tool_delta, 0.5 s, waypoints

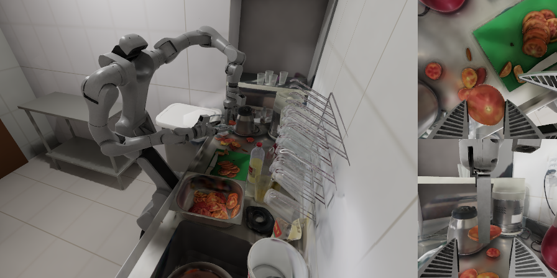R 97 660 1121, 75 17 63, 64 0 -77, 86. L 144 657 1163, 0 100 0, -76 1 -65, 60. Camera 878, 0 56 83, 100 0 0

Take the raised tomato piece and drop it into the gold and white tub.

R503499521500500500493 L500500500500500500497
